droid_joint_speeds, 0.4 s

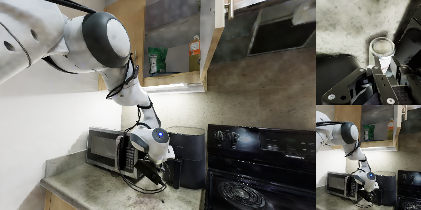R joints -1 33 1 -109 100 161 -83, 713 14 69, 60 33 -72, 0 91 42, 24. Camera 74 -257 399, 92 37 8, 37 -93 3

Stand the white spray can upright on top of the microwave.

[0.00, 0.00, 0.00, 0.00, -0.01, 0.00, 0.00, 0.72]
